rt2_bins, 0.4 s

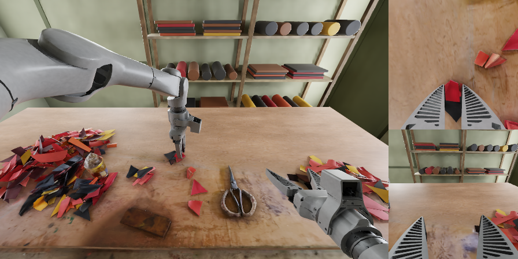R 216 -276 162, 93 -4 -36, -3 -100 3, 119. L 445 89 28, 0 0 -100, -97 23 0, 37. Base. Camera -113 25 568, 81 0 -58, 0 -100 0

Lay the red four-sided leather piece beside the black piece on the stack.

0 128 128 128 128 128 128 2 130 141 180 129 130 129 65 128 128 128
